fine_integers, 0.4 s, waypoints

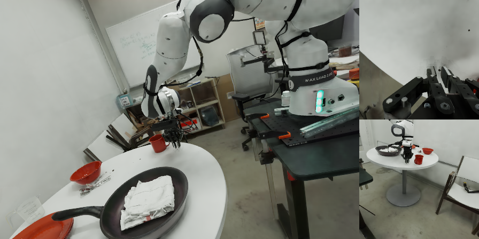R 585 -165 26, 0 2 -100, 99 -16 0, 18. Camera 351 672 445, 19 -93 -31, -95 -10 -30
58543,-16527,2598,-23809,-20233,-268,1808

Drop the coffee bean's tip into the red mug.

59215,-17005,1073,-24203,-20031,-30,1693
